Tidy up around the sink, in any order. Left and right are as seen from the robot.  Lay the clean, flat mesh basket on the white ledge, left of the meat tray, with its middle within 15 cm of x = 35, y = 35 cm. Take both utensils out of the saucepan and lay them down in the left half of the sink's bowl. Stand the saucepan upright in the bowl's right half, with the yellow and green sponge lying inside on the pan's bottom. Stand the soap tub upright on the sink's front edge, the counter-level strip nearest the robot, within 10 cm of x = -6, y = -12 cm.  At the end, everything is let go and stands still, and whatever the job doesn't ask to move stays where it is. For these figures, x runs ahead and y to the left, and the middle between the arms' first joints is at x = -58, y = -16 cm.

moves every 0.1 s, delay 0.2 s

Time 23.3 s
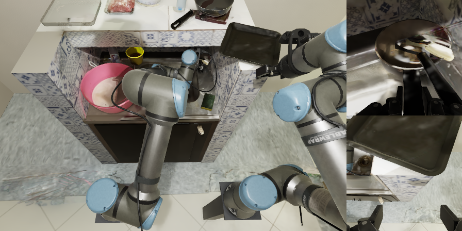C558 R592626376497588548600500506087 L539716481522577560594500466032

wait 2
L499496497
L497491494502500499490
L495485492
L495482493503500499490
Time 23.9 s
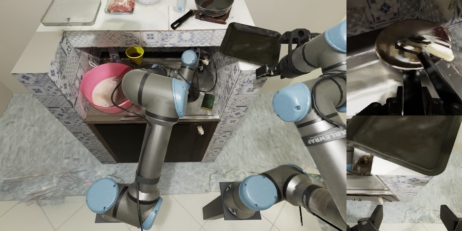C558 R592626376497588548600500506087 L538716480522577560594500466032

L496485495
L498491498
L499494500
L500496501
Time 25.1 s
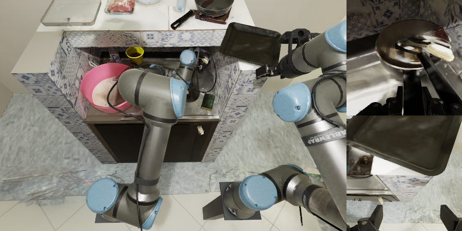C558 R592626376497588548600500506087 L537711478522575562594500466032

hold
hold
L487501493500495500490
L459501476500486500490
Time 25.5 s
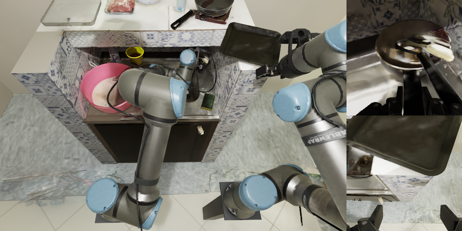C558 R592626376497588548600500506087 L537710478522575562594500466032

L433500460500478499490
L437499460501480499490
L466498478501489500490
L491500494500497500490
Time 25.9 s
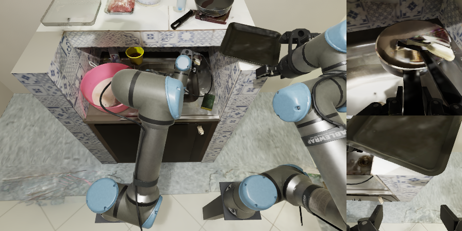C558 R592626376497588548600500506087 L521711469511575565599500483032

hold
hold
hold
hold
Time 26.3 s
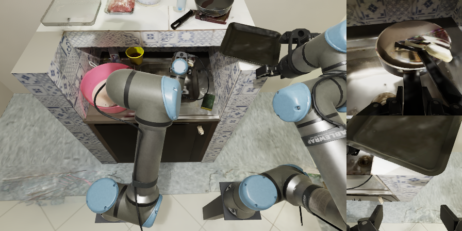C558 R592626376497588548600500506087 L516710465508575566599500489032

L499523499500498500490
L496574492500494500490
L491619481500490500490
L490613476499491500490
L494561484500495501490
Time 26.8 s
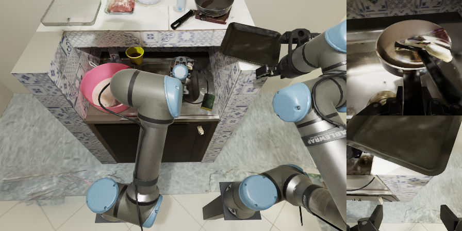C558 R592626376497588548600500506087 L515725464505574567600500493032

L498517494
L500502498
L500502499
L500502499
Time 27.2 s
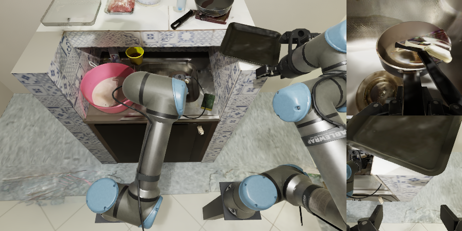C558 R592626376497588548600500506087 L513746460500574567600500499032

L500502499
L500502499
L500502499
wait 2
L500506499498500499490
L500512499497500499490
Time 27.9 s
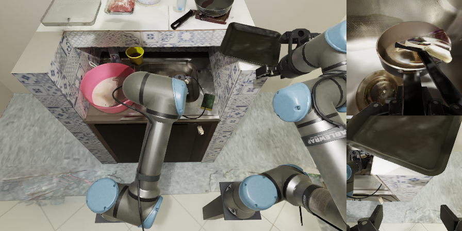C558 R592626376497588548600500506087 L513746459500574567600500499032

L500517499496500499490
L500512501
L500509501
L500506501
L500504501
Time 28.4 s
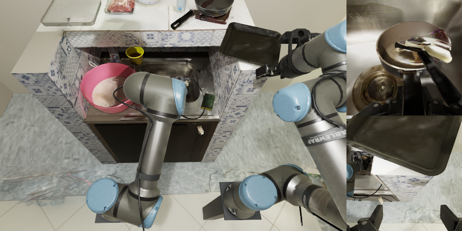C558 R592626376497588548600500506087 L513751459501577564600500499032

hold
L500500501499500500514
L500500501499500500507
L500500501499500500507
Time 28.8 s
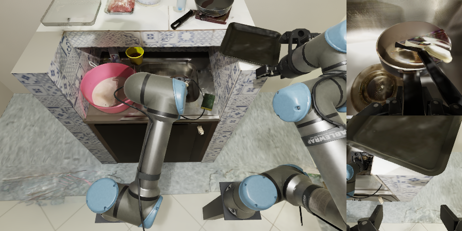C558 R592626376497588548600500506087 L513753459501577564600500499031

L500498501
L500498501
hold
hold
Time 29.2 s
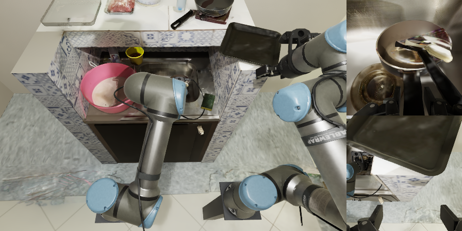C558 R592626376497588548600500506087 L513753459501577564600500499038

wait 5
L500494499
L500489498
L500484496
L500485495
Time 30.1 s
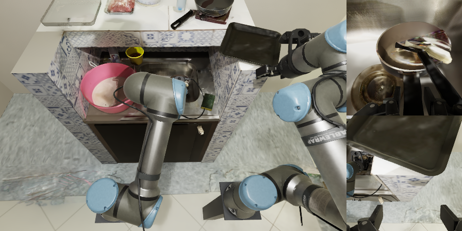C558 R592626376497588548600500506087 L513752459501577564600500499038

L500485495
L500490496
L500490496500500500492
L500488495500500500492
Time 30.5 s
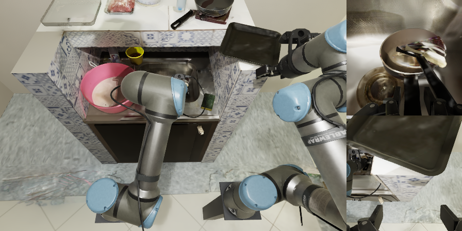C558 R592626376497588548600500506087 L513746458501577564600500499038

L501485495500500500493
L501485495
L501486495
L500489495
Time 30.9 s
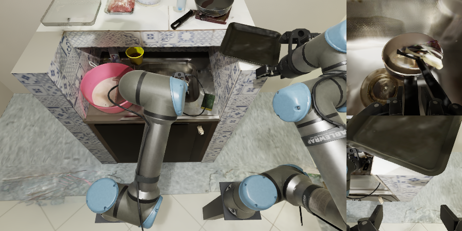C558 R592626376497588548600500506087 L513741457501577564600499499030

L500495497
L500500498
L500502498
L500502498
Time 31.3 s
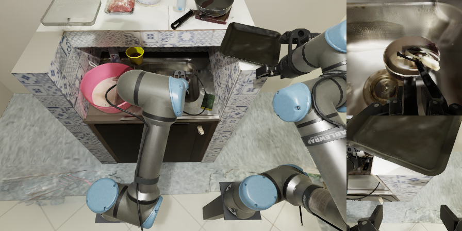C558 R592626376497588548600500506087 L513737456501577564600499499030

L500502498
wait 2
L501501501499499500500
L504504503496498498500
L509507506492496495500
L513510507488494493500
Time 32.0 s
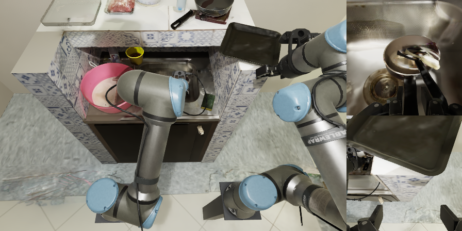C558 R592626376497588548600500506087 L513737456500578563600499500030

L514510507486492492500
L515509505484490492500
L516507502483489491500
L516504500482489492500
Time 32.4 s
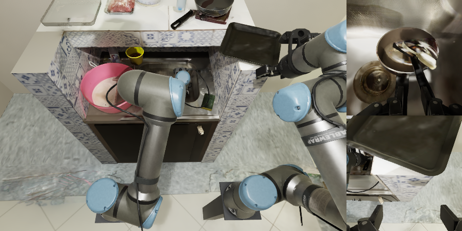C558 R592626376497588548600500506087 L518740458502586551599492509030

L515501497483489493500
L512498497485490495500
L508498496488491496500
L506498497493495497500
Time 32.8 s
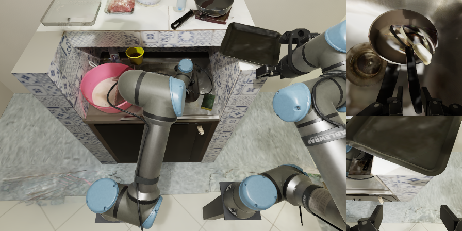C558 R592626376497588548600500506087 L523741457505595532596487525030

L502500498497498499500
hold
hold
hold
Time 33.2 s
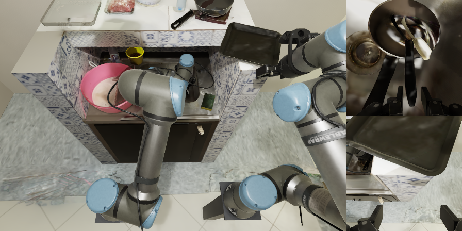C558 R592626376497588548600500506087 L525740456506597524594486532030

hold
L501506502
L501512503
L501516504
L501516504500499499500
L502516504
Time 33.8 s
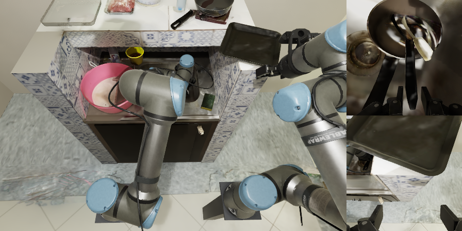C558 R592626376497588548600500506087 L525743457506597524594487532030

L502516505
L501516505
L501514504
L501508502
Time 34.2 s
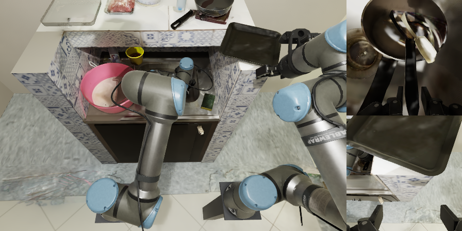C558 R592626376497588548600500506087 L526748458506597524593486533030

L500503501
L500500501500500500470
L500500500500500500470
L500500500500500500472
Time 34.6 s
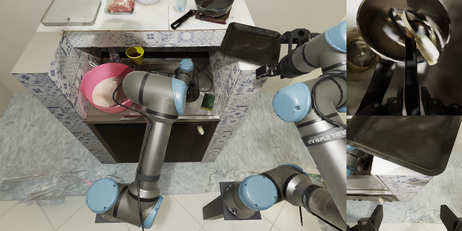C558 R592626376497588548600500506087 L526752459506597524593486533029

L500500500500500500478
L500500500500500500478
L500500500500500500478
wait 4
L501495498503499501490
L501489496506499503490
L502483495509499504490
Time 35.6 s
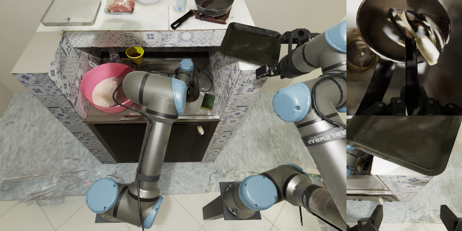C558 R592626376497588548600500506087 L526752459506597524593486533022

L502485498507499503490
L502486498508499502490
L501485497508499502490
L502482495510499503490
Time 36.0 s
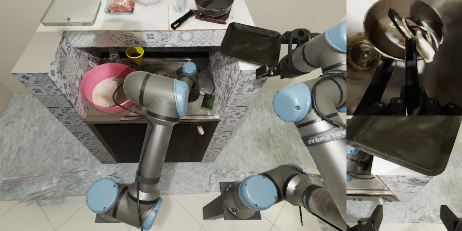C558 R592626376497588548600500506087 L526748458502595533594487533022

L501486497507499502490
L502486497507499502490
L502484497508498503490
L502481496510498504490
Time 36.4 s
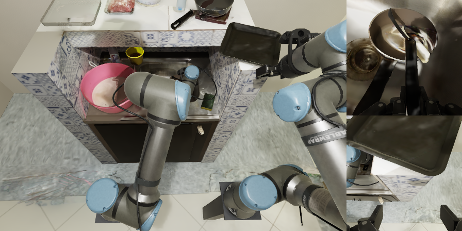C558 R592626376497588548600500506087 L527743456499591542594486532022

L502486497507499503490
L501492499504500501490
L501496500
L500497501
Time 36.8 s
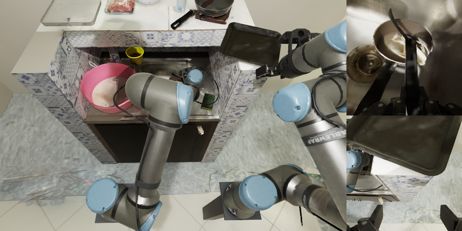C558 R592626376497588548600500506087 L527738455495586550594486533022

L500498500
L500498501
L500498501
L500498501
L500498500
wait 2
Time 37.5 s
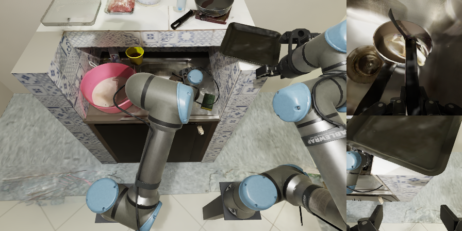C558 R592626376497588548600500506087 L527738455495586551594486533022

hold
hold
L485502503499501504490
L450506509497505512490
L419510512494509519490
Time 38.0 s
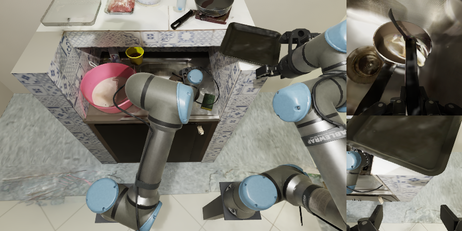C558 R592626376497588548600500506087 L527738455495586551594486532022

L424509509494509517490
L460504504496505509490
L489501501
hold
